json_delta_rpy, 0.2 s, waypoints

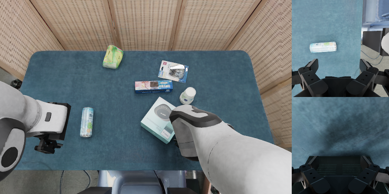R 365 -208 44, 17 25 -95, -82 57 0, 85. L 325 246 312, -1 -1 -100, -100 2 1, 85. Camera 237 -29 857, 36 -1 -93, 1 -100 1

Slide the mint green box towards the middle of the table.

{"right": {"position": {"x": 35.4, "y": 35.1, "z": -3.0}, "rotation": {"roll": 0.4, "pitch": -0.1, "yaw": 9.8}}}
